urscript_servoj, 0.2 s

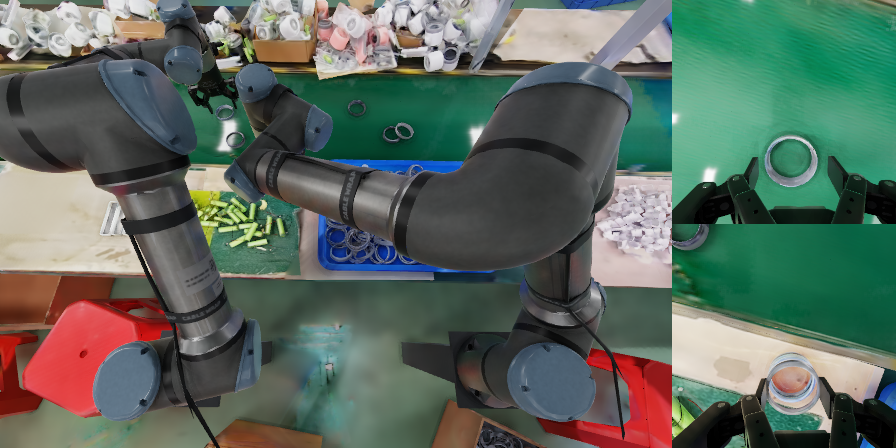R joints -34 -128 -81 -61 90 40, 507 159 48, 0 0 -100, 26 -97 0, 57. L joints -78 -136 -72 -62 90 -3, 763 379 17, 1 0 -100, 26 -97 0, 75. Camera 67 8 756, 37 0 -93, 0 -100 0
servoj([-0.5907, -2.2402, -1.4109, -1.0629, 1.5722, 0.7064]) # right
rq_move(88) # right
servoj([-1.3563, -2.3732, -1.2625, -1.0756, 1.5677, -0.0553]) # left
rq_move(36) # left

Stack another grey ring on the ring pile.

servoj([-0.5895, -2.2512, -1.4172, -1.0483, 1.5722, 0.7099]) # right
rq_move(205) # right
servoj([-1.3540, -2.3847, -1.2733, -1.0542, 1.5669, -0.0533]) # left
rq_move(35) # left
